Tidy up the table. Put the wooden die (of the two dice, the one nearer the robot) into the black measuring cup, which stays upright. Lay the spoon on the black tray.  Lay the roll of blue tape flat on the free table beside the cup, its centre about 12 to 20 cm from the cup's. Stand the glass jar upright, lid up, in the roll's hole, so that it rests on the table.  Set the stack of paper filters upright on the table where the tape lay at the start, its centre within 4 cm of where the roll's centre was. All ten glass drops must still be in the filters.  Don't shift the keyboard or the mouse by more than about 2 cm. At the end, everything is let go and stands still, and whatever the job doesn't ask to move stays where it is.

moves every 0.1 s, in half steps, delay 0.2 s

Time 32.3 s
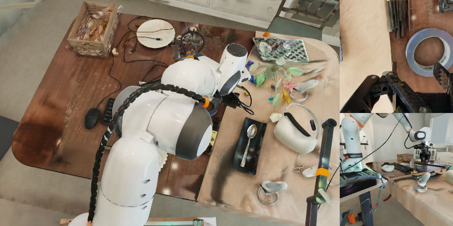C563 R551742387499600498411500545060e491615306

R503594514
R501582516506500500500
R500566517508502500500
R500546517508502500500
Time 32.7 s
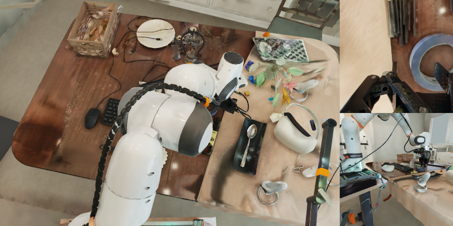C563 R551754386500600496410502544060e492621309

R499530516508502503500
R499516516508502503500
R499506516508502503500
R499502516508502503500
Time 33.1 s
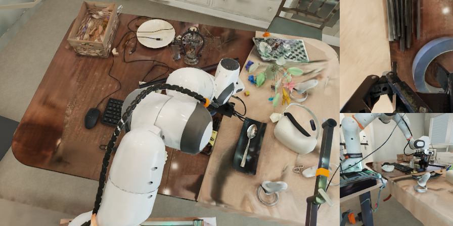C563 R551761386501600496410503544060e493625311

R497502514508502503500
R497502514508502503500
R497502511508502503500
R499502510507502504500
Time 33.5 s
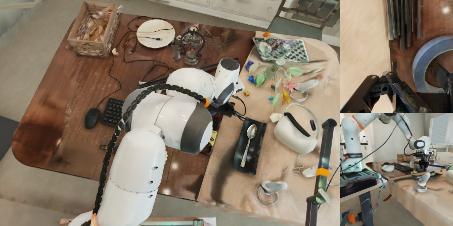C563 R551760387502600496410503544060e493626311

R499502504506502503500
hold
hold
hold
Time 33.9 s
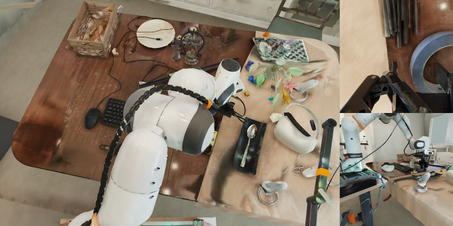C563 R551761388500600500411501546060e494626311

R497500497
R497500497
R499500496
R499500496
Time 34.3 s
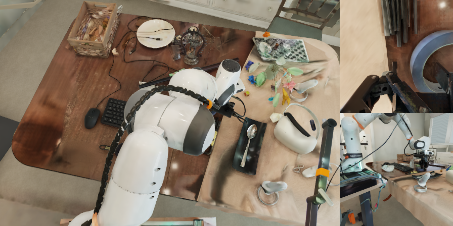C563 R551761388500600500411500545060e494626311

hold
hold
hold
hold
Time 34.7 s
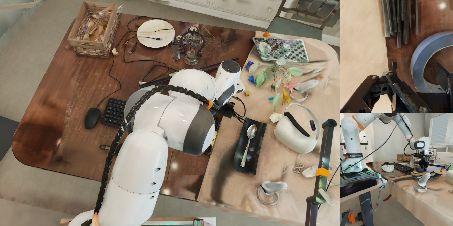C563 R551761388500600500411500545060e494626311

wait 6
R500496500500500500460
R500496500500500500460
R500496500500500500460
R499498499500500500460
R499500499500500500461
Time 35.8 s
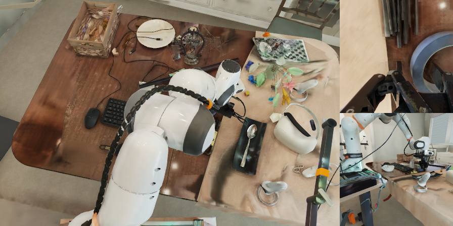C563 R551761388500600500411500545039e494626311

R499500499499500501470
R499500499500500500479
R499500499500500500484
R499500499500500500484
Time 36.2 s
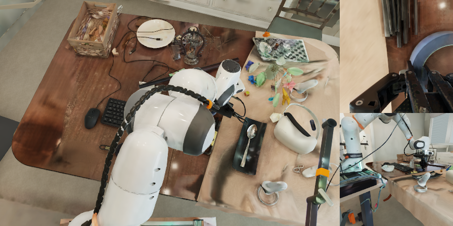C563 R551761388500600500411500545016e494625310

R500500500500500500484
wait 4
R500480500
R500458500
R494414497500498500490
R487378493497496500490
R459346479496488501490
R432330466494482500490
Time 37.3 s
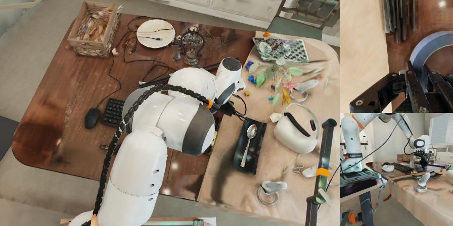C563 R551754389500600502410499545016e492620308

R394346448494470500490
R365366434493462499490
R340406420493456499490
R327436413494452497490
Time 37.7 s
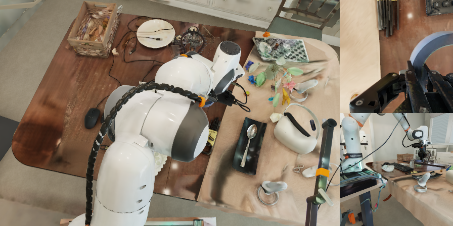C563 R539731388499600502406499534016e485605299

R321464413496448499490
R324478419500446497490
R329486423501446496490
R333488427503446494490
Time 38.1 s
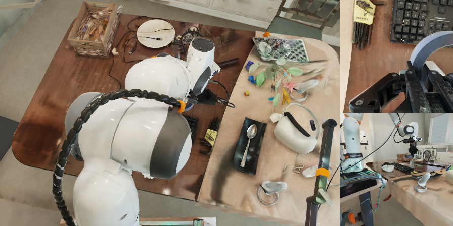C563 R511725377498600499400498510016e476592288

R333486430503446494490
R334484434503446494490
R336482438504446496490
R337480440504446496490
